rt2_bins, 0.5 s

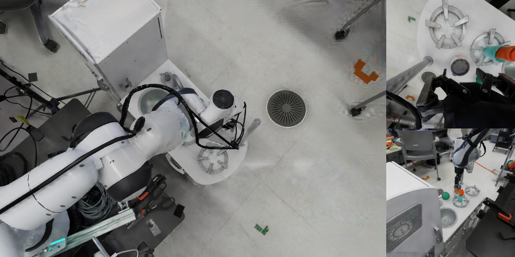R 674 -81 86, -1 0 -100, -47 88 1, 87. Camera 391 -257 1376, 15 17 -97, 75 -66 0

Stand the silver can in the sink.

0 134 129 98 129 128 128 3
